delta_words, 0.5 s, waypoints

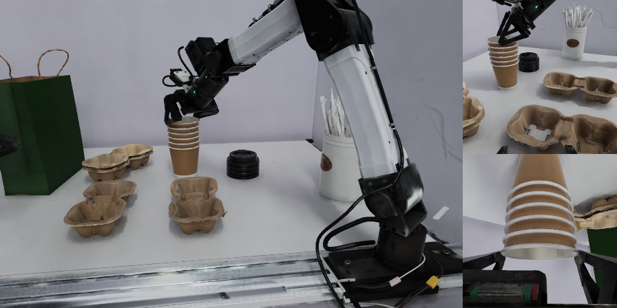R -131 175 853, -52 63 57, -73 0 -68, 88. L -420 172 591, 89 4 44, 45 -1 -90, 36. Camera 339, 0 31 95, 100 0 0

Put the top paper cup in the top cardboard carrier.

R right 2 up 29 near 2 tipnear 1 close 3 L right 0 tipaway 0 open 1
